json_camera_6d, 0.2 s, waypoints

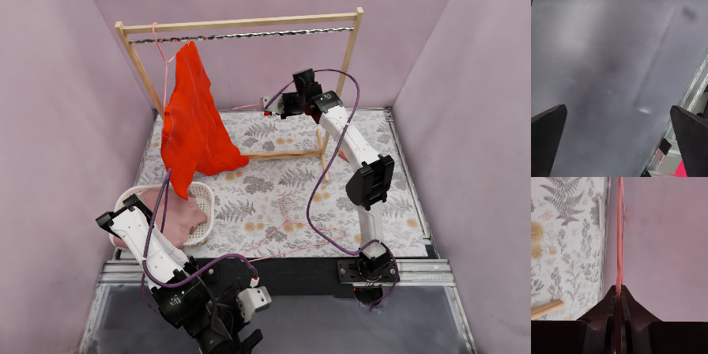R 73 -261 953, -52 -19 83, -11 -95 -29, 3. L -59 388 670, 59 44 67, 42 54 -73, 93. Camera 961, -2 -51 -86
{"right": {"position": [0.073, -0.261, 0.953], "rotation": [-0.846, 0.241, -0.475, -0.108, -0.951, -0.289], "gripper": 0.003}, "left": {"position": [-0.059, 0.388, 0.670], "rotation": [0.689, -0.712, -0.135, 0.419, 0.544, -0.727], "gripper": 0.093}}

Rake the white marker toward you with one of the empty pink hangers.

{"right": {"position": [0.072, -0.257, 0.973], "rotation": [-0.843, 0.202, -0.498, -0.112, -0.972, -0.204], "gripper": 0.000}, "left": {"position": [-0.059, 0.388, 0.670], "rotation": [0.687, -0.713, -0.136, 0.419, 0.543, -0.728], "gripper": 0.093}}
